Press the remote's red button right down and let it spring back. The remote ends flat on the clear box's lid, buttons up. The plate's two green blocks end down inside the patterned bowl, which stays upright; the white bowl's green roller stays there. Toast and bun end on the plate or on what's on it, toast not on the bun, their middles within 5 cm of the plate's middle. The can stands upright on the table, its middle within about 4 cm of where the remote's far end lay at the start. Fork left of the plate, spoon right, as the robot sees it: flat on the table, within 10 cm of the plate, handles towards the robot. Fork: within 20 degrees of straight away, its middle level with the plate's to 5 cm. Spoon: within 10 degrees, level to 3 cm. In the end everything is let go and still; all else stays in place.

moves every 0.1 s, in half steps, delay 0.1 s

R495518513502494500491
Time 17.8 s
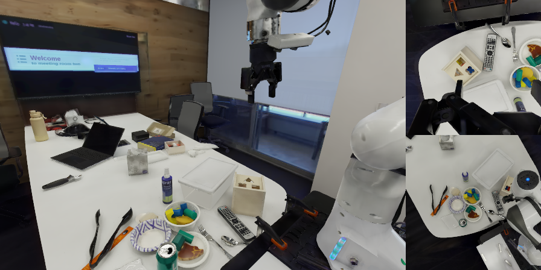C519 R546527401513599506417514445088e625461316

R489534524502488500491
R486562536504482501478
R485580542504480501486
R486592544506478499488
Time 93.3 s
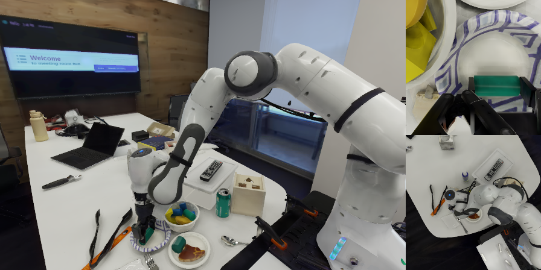C519 R452657395500600500469500405060e532508387

R502498498
R503498497
R503498497
R503498497
R503498497
R503498497
R503498497
R503498497
R503498497
R503498497
R503498497
R503498497
R502498498
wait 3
R504498501500500500514
R504498501500500500511
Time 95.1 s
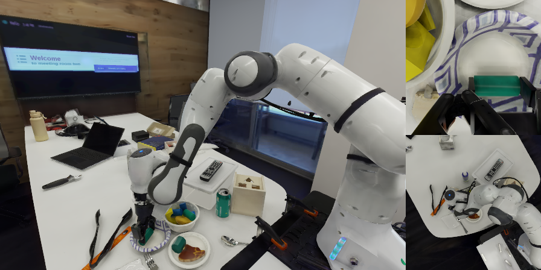C519 R451657395500600500469500405060e532508387

R504498501500500500511
R502498500500500500506
hold
R500496502
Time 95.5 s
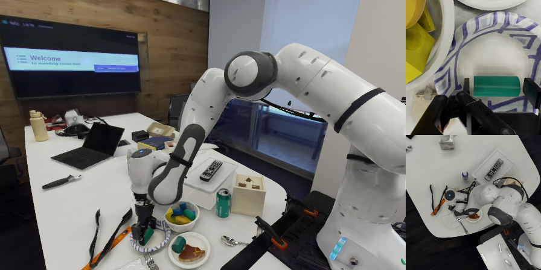C519 R452657394501600500469500405071e532508387

R500496502
R500496502
R500496502
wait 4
R505470497
R507438497
R535418489502502498490
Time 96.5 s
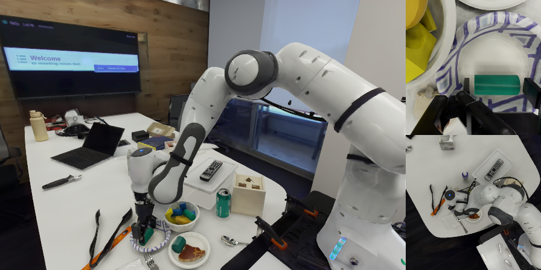C519 R452655395500600500469500405071e533506387

R565406483507502497490
R593428475509502494492
R609452470511502494500
R602474475511504496500
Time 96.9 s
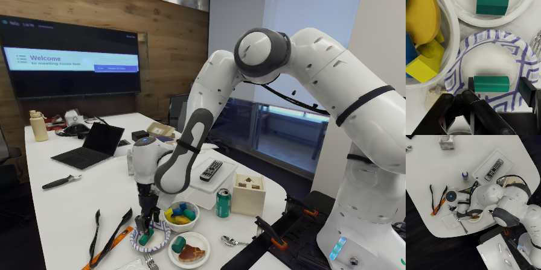C519 R458645392501600502468502405060e537495385

R597488478511504498500
R584494479511502498500
R571494483511502498500
R556492487510502500500
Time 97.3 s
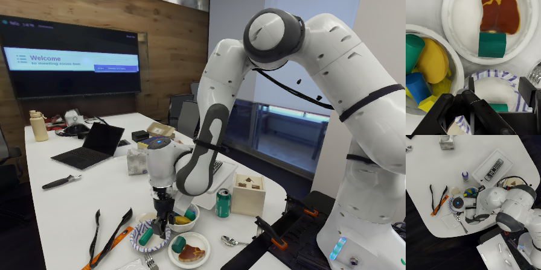C519 R473643388504600506467507406060e540487380

R536500493510502502500
R520508500508500502500
R509514504
R503518505
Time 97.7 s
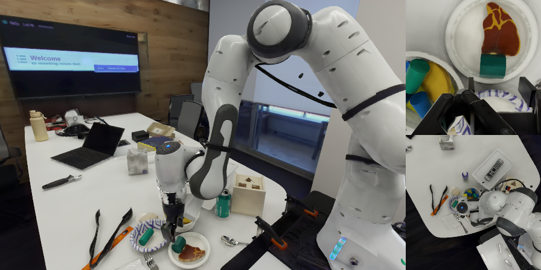C519 R480644386505599509467510406060e540484377

R499518506
R497522505
R495526505
R495528505
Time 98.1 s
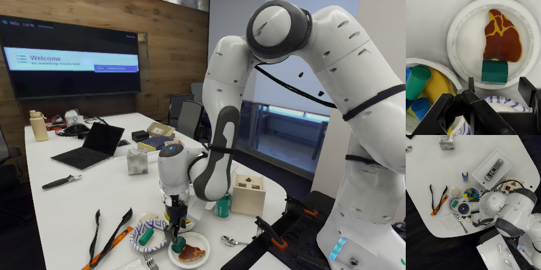C519 R483645386505599510467511406060e539484376

R491524504
R489520506
R485516505
R484514507
